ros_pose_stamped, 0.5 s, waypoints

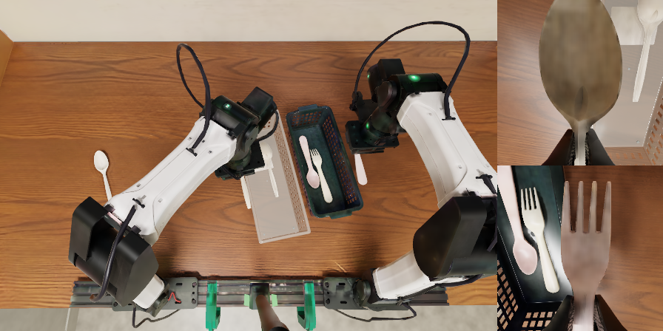R 329 -233 132, -2 4 -100, 7 -100 -4, 13. L 273 48 137, -1 -4 -100, 22 -97 4, 9. Camera 64 32 786, 33 0 -95, 0 -100 0
right_pose: {position: {x: 0.3293, y: -0.2325, z: 0.1319}, orientation: {x: -0.999, y: -0.035, z: 0.011, w: 0.020}}
right_gripper: {position: 0.0132}
left_pose: {position: {x: 0.2729, y: 0.0478, z: 0.1369}, orientation: {x: 0.994, y: 0.110, z: -0.005, w: 0.021}}
left_gripper: {position: 0.0085}

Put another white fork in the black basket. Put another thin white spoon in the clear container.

right_pose: {position: {x: 0.3427, y: -0.1741, z: 0.1073}, orientation: {x: -0.996, y: -0.087, z: 0.009, w: 0.021}}
right_gripper: {position: 0.0000}
left_pose: {position: {x: 0.2647, y: -0.0040, z: 0.1238}, orientation: {x: 0.994, y: 0.111, z: -0.004, w: 0.019}}
left_gripper: {position: 0.0000}
